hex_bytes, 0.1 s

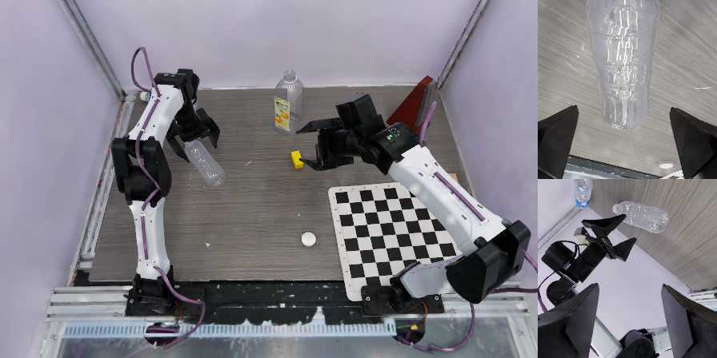R 63 678 481, -45 72 53, 11 63 -77, 59. L -235 851 592, -4 100 4, 83 1 56, 88. Camera 949, -3 87 50, 100 3 0

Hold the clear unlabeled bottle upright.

80080080080080080053E7FF804802800800800014
